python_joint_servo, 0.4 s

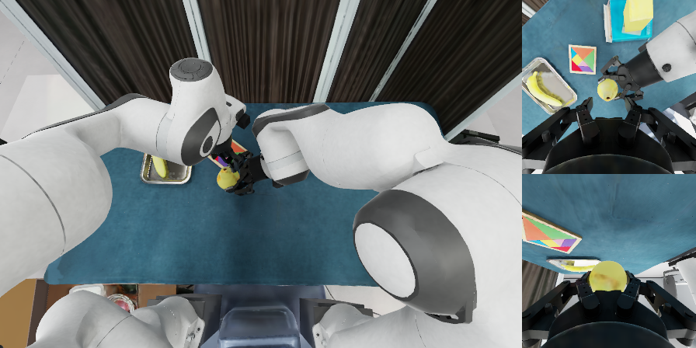R joints 4 20 23 -134 86 137 -9, 423 110 116, -7 81 -58, -100 -8 0, 65. L joints -26 -12 8 -143 0 130 -29, 425 109 234, -1 -3 -100, -56 -83 3, 65. Camera 104 -11 869, 41 2 -91, 4 -100 -1
right.servo_j([0.074, 0.346, 0.399, -2.335, 1.494, 2.395, -0.163])
right.gripper.move(0.065)
left.servo_j([-0.447, -0.214, 0.139, -2.489, 0.001, 2.273, -0.503])
left.gripper.move(0.065)

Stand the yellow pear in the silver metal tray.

right.gripper.move(0.025)
left.servo_j([-0.447, -0.224, 0.126, -2.505, 0.040, 2.280, -0.510])
